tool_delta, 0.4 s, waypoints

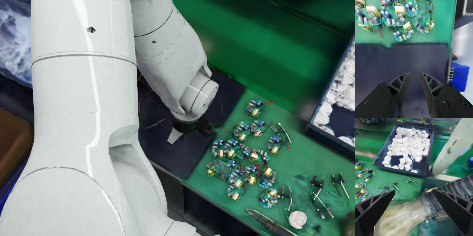R 556 576 12, 18 83 52, 94 1 -33, 89. L 23 743 254, 0 100 -1, -56 -1 -83, 30. Camera 805, 0 93 37, 100 0 0

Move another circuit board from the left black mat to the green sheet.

L334471497501499498501
